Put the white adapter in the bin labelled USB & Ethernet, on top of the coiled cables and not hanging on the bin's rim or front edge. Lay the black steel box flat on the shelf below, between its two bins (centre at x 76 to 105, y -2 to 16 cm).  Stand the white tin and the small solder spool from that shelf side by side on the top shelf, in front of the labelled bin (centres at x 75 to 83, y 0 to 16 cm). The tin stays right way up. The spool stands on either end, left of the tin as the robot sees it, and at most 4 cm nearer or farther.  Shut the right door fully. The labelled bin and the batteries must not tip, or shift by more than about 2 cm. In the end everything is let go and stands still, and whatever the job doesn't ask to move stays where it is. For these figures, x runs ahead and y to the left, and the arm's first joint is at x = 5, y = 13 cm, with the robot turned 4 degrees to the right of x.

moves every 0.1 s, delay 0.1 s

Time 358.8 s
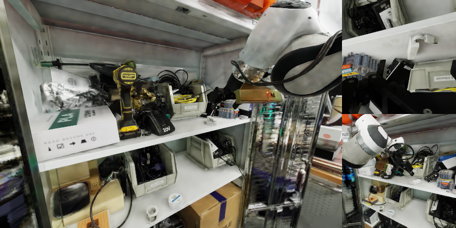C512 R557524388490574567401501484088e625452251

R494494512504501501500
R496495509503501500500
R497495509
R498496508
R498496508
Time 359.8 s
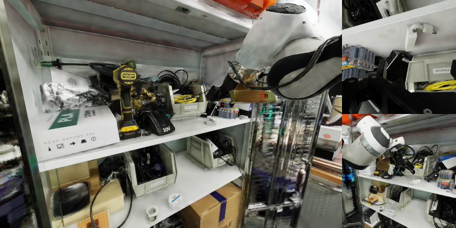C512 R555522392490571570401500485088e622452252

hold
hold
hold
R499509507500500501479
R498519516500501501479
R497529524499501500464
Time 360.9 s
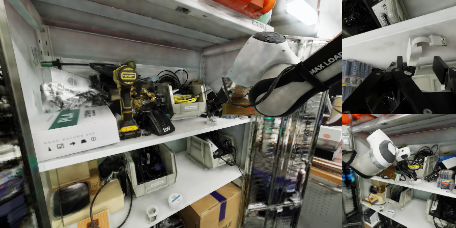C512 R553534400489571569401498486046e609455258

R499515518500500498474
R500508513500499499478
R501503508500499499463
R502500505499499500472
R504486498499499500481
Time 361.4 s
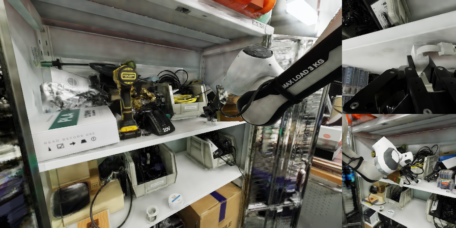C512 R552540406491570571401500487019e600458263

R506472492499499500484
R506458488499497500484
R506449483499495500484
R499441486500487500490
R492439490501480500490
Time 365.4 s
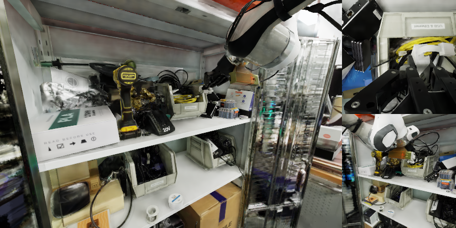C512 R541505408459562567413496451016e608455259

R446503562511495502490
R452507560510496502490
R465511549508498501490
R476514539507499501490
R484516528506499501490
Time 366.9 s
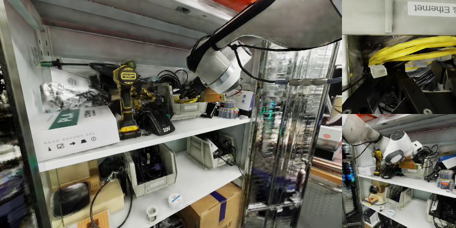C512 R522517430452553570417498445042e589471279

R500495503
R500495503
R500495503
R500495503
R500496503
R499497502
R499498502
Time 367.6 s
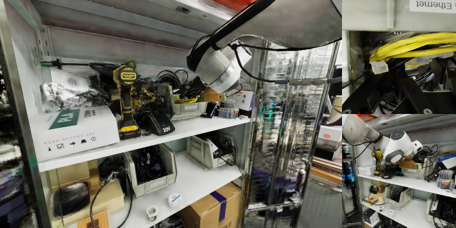C512 R522516430453552571416499445042e589471279

hold
hold
hold
hold
hold
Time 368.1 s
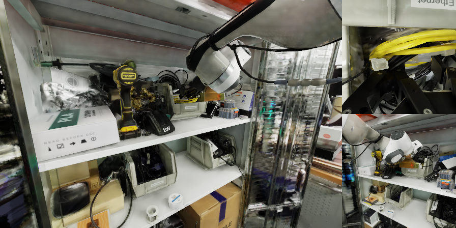C512 R521515431453552571417500445042e589471279

hold
R508488488
R515476476
R526471462498502504500
R536470449496503508500
R551484438492504515506
R562498432489506521506
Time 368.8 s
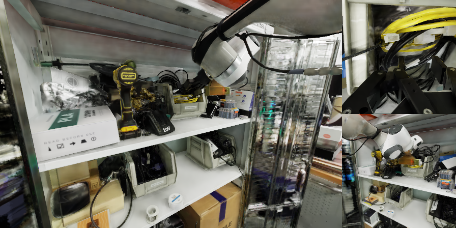C512 R528507427454549574415499448042e593467275

R563514438489507524507
R559522447491508525500
R547528463493510523500
R529524474495508517500
R523528486496509517500
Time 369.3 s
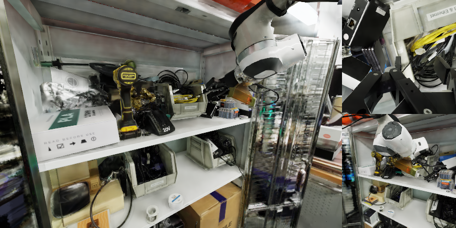C512 R550511415451541577413468462050e606458265

R521530495497510520500
R524535503498513523500
R525537512499514522500
R523537517499514521500
R511535522499512516500
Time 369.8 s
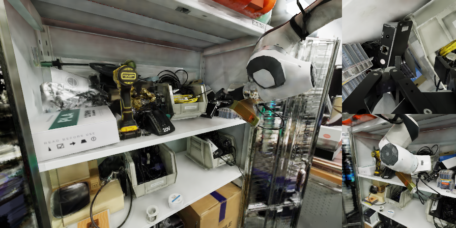C512 R560523417456533584419445479050e606458267

R500533525498510513500
R494521518499506508500
R492509512500503504500
R493501506501502502500
R496495502
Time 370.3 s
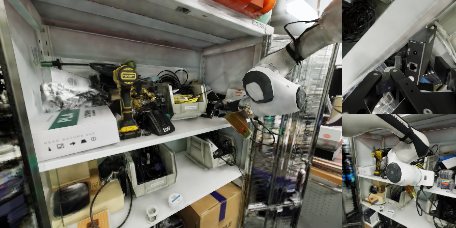C512 R563534424461530587425435489050e603463274

R497495499
R497496498
R497498497
R497498497
R499499497
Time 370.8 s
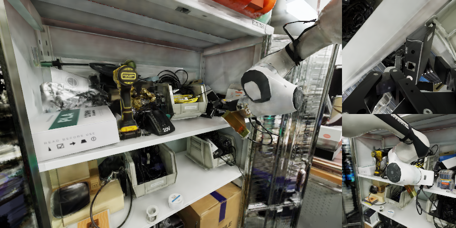C512 R562533425462529588425434489050e602463275

R500499498
R501499498
R501499498
R501499498
R500499498
R500499498
R500499498
R500499498
R500500498
R500500498
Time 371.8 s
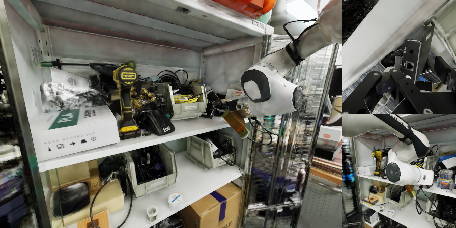C512 R562533425462528588425434489050e602463274

R500501498
R500501498
hold
hold
hold
hold
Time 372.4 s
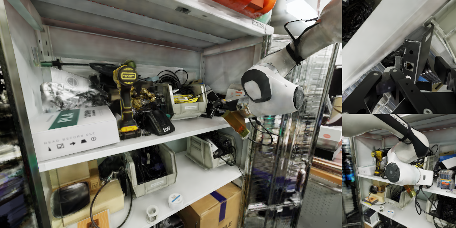C512 R562533424462529588426434489050e602463274

hold
R498500504499498503500
R495501507497497505500
R493502511495496507500
R492503514494495508500
R490505521495497507500
R488507527496498505500
R487510531497500503500
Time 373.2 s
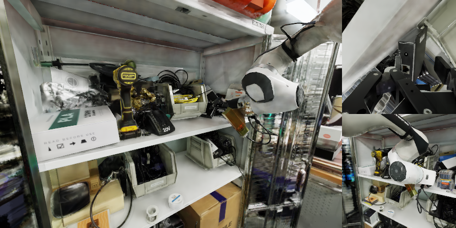C512 R560532425455529585431429488050e603463275

R486512533
R489512531
R492511528
R495509523
R497506519
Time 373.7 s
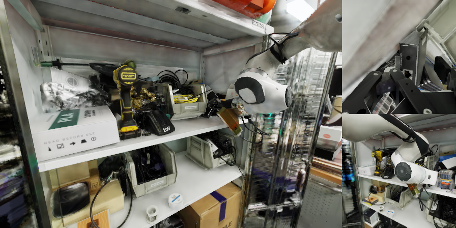C512 R556533431454529584432428487050e600467280

R498505516498501500478
R499504514498501500478
R500502513498501500460
R500499513498502500462
R500493510498502500471
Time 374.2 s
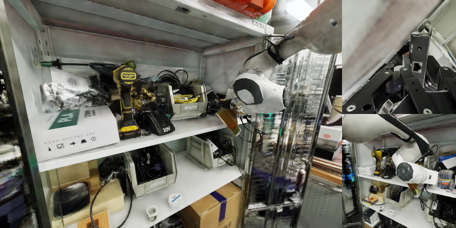C512 R555534432454529584432428487028e599468281

R501488506498502500473
R504487502498502501473
R507487497499502501473
R512489490
R517491483
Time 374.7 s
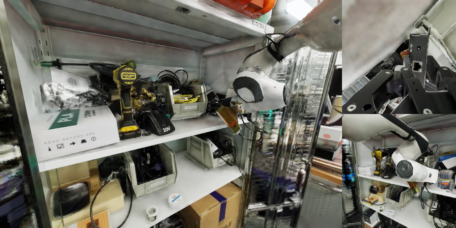C512 R556532432454529584431428487027e600467280

R523492475
R526492469
R532485455
R535479443
R527469445501496502490
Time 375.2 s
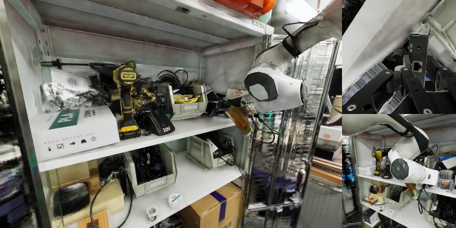C512 R564532423456532584430429491027e605462273

R518461451501493503490
R508467466502493502490
R501477480501495503490
R498489490500497503490
R496496497499498502490
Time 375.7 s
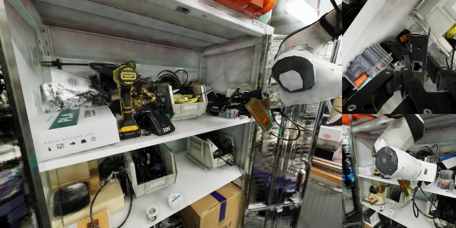C512 R571522409452530583431429486027e614454259

R497497501
R497495503
R498494504
R500495504
R501495504
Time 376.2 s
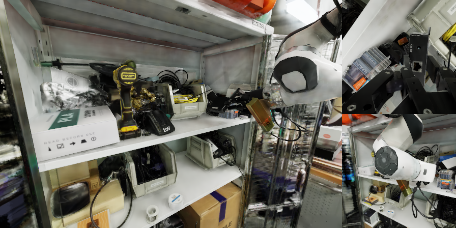C512 R570522408451531581432428486027e615454258

R501496504
R500497503
R500498502
hold
hold
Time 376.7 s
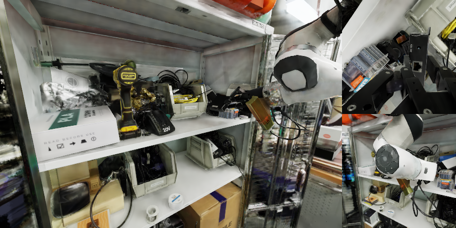C512 R570521408450530582433427486027e615454258

hold
R500502501
R500502501
R500502501
R500502501
R501502501
R501502501
R501502501
R500502501
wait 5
R502503496496501506490
R503506491493501513490
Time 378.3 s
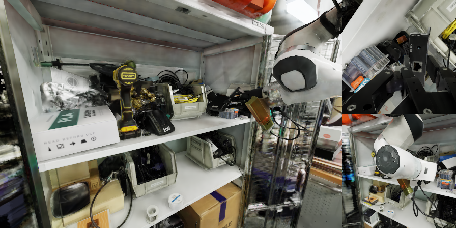C512 R570521409451530582433427486027e615454258

R503509486490501518490
R503512481489500521490
R502512477489499522490
R502510474489499523490
R502508472489499524490
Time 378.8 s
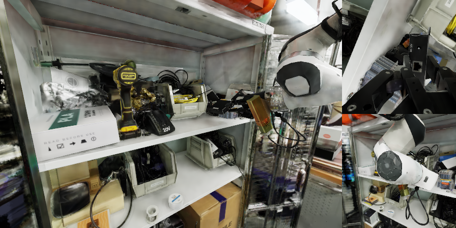C512 R571526407448530580449414499027e615454258

R502507471489499524490
R502508472490498523490
R502510472491498522490
R502515474492498519490
R501518476493498518490
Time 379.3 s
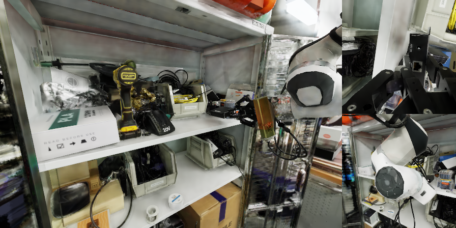C512 R572532402443527577472405513027e617454257

R501516480496498513490
R501514485498498509490
R501507489500499507490
R500502493501499506490
R500499494501499505490
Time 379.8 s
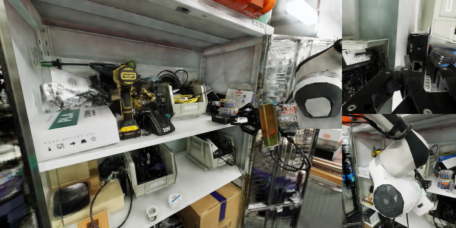C512 R572538398439526575481404518027e618454258

R500498494501499505490
R501498494501499504490
R501498494501499504490
R501499495501500504490
R501498495
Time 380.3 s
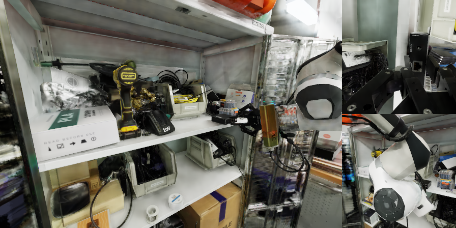C512 R572538398438524575483403518027e618454258

R499498496
R499498496
R499498497
R499498497
R500498498
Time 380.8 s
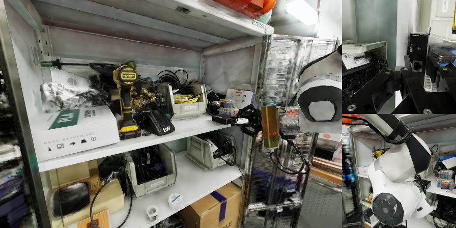C512 R572538397438523575486403518027e618453257

R501498499
hold
hold
hold
hold
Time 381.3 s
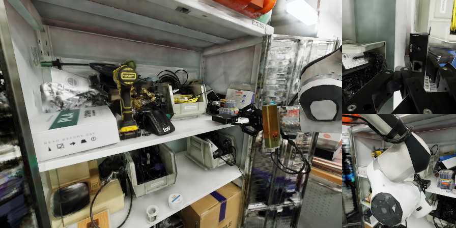C512 R572537397438522575486402517027e619453257

hold
R500504500
R501506499
R501507499
R500506500
R500504501500500499514
R500504501500499500509
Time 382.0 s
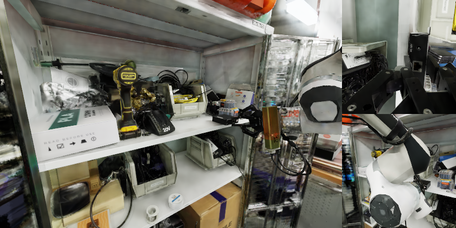C512 R572538396438522575485403517027e619453257

R500504501500499500509
R500504501
R499504501
R499504501
R499504501
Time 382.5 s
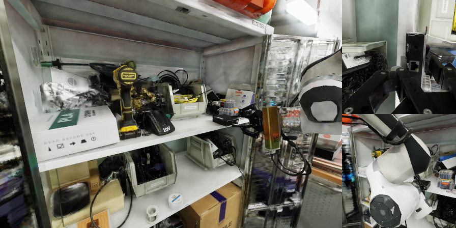C512 R572538396438522575485402517036e619453257

R500505501
R500505501
R500505501
R500504501
R500502501499500499510
